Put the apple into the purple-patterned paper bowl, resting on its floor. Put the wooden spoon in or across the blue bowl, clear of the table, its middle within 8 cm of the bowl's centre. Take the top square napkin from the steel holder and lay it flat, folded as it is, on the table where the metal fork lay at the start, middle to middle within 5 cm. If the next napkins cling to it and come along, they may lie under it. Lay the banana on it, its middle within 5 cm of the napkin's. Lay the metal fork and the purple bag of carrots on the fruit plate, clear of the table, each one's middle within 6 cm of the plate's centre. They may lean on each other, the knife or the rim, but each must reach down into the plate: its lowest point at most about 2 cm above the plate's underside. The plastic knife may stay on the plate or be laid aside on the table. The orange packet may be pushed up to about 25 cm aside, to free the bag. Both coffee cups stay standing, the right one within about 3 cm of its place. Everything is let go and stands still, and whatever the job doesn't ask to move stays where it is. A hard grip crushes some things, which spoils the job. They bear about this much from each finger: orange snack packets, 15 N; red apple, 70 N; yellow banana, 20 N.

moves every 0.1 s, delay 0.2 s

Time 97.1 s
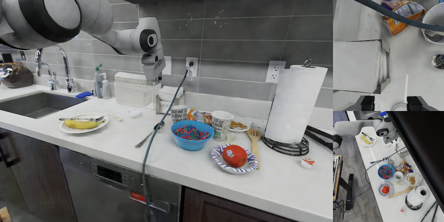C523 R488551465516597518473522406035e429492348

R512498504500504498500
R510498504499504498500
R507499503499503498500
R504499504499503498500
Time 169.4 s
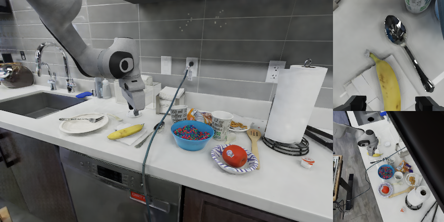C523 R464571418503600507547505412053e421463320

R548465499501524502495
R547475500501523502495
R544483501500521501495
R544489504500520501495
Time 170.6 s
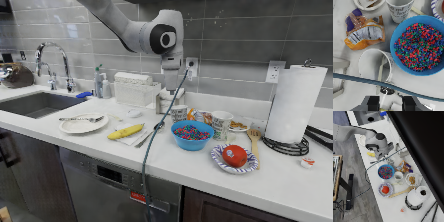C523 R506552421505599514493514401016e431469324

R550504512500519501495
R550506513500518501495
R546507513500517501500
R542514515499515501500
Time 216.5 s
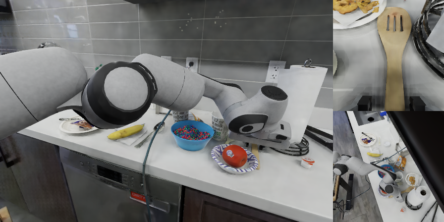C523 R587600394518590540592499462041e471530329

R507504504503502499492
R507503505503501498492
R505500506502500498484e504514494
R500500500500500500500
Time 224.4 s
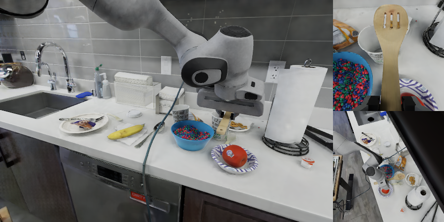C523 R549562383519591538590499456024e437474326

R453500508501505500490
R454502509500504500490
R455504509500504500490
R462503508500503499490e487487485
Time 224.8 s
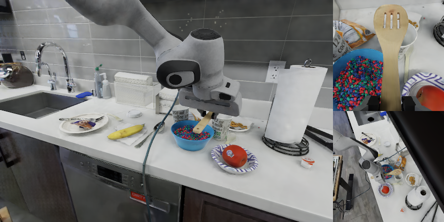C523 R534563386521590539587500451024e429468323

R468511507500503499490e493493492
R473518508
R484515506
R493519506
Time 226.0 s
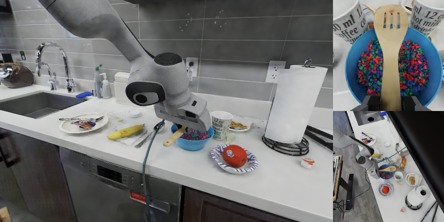C523 R515578388522590538585501447024e425467323

R514509511
R515509511
R515509512
R515509512
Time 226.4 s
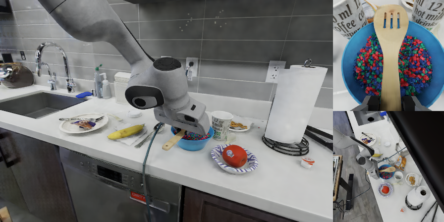C523 R514581388522590537585501447024e426468325

R516508512
R516506512
R516505512
R515503512
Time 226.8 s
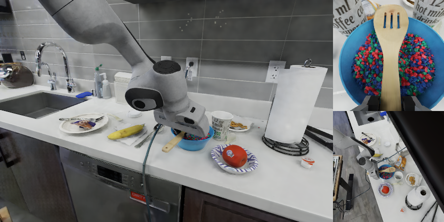C523 R514583388522590537585501447024e427469325

R515503512
R515502512
R515502512
R514502511
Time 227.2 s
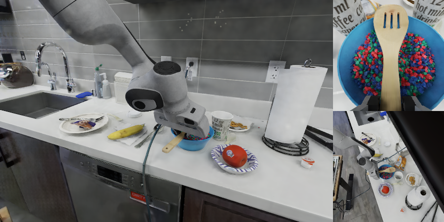C523 R514583388522590537585501447024e427469326

R511501509
R506500506
R502499504
R499499501
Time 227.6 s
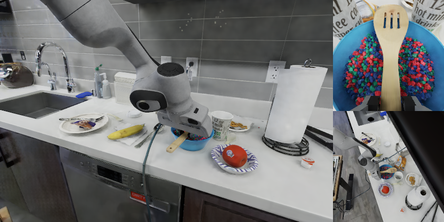C523 R518584390523590538585500448024e429471328

R497499499
R497499498
R497499498
R497499498
R497499498
R497499498
R497499498
R497499498
R497499498
R497499498
R497499498
R498499498
R498499498
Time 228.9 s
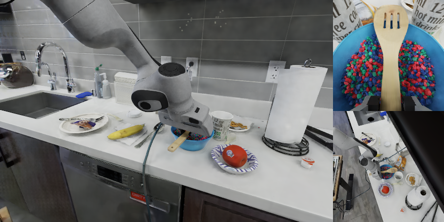C523 R519584391524589538585500448024e429472329

R499499498
hold
hold
hold
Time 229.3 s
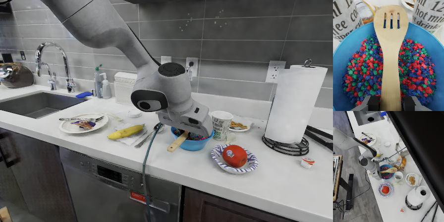C523 R518584391523590538585500448024e429471328

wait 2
R501499501500501500519
R501499501500501500519
R501499501500501500517
hold
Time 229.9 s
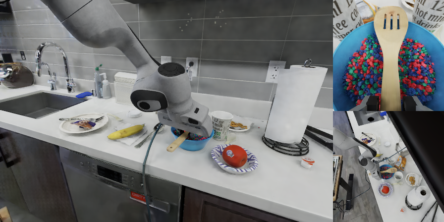C523 R518584391523590538585500448034e429471328

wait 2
R500496501
R500491501
R498479499
R496469497
R492456490500500500536
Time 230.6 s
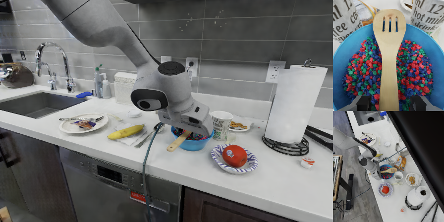C523 R518583391524589538585500447043e428470327

R487448482500500501536
R481442474500500501523
R476440468
R471442461
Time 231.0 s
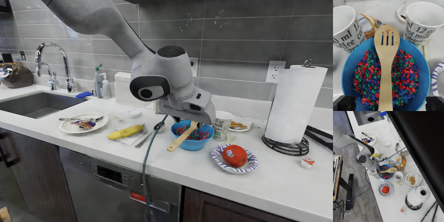C523 R519570389525589537585498447078e425465320

R468446456502499503500
R466452453503499503500
R465455452504499503500
R471463460504499502500
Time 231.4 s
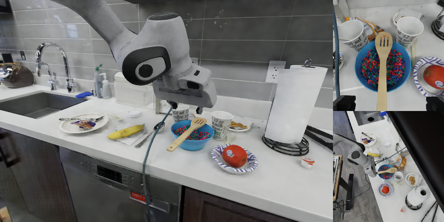C523 R514553378526590535585496447077e420456299

R477469468503499501500
R486480481
R492490491
R497497497
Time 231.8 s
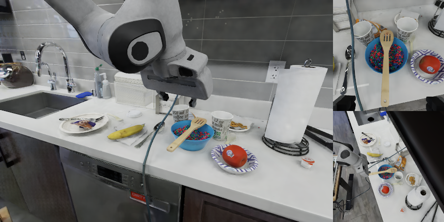C523 R507543367523589539585501448077e419454275

hold
hold
R503500499
R503500498
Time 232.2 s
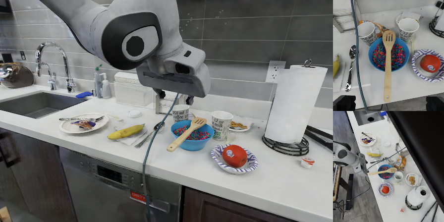C523 R505541366522589540586502449077e417454270

R503501499
R502501499
R502502500
R501502501
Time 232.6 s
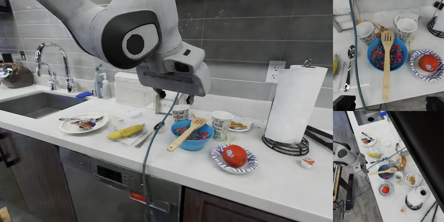C523 R505541365523589539585501448077e417454270

R501502501
R501501501
hold
hold
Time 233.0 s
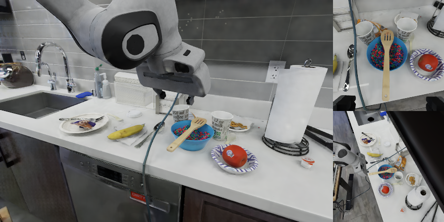C523 R505541365523589538585500448077e417454270

R502499501
R502499501
R502499501
R502499501
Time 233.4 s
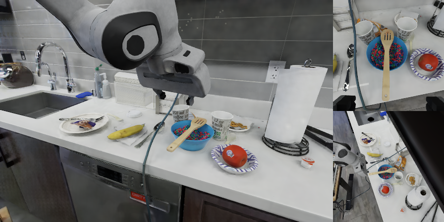C523 R505541365523590538585500448077e417454271

R502499501
R502499501
hold
hold
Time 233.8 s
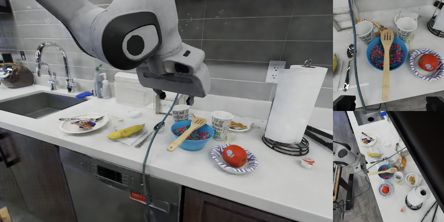C523 R505541365523590538585500448077e417454271

hold
hold
hold
hold
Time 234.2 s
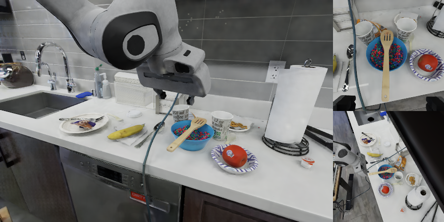C523 R506541365524589538585500448077e417454271

done
